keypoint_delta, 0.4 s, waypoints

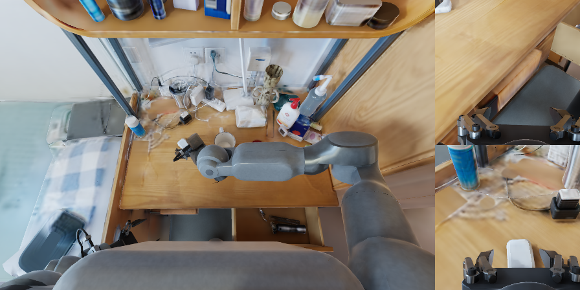R -145 795 329, -45 75 48, 72 -1 69, 69. L -241 807 -9, 50 77 41, 64 0 -77, 89. Camera 834, 0 93 38, 100 0 0

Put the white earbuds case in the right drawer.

R505496509494498499503501503 L500500500503500496497500504
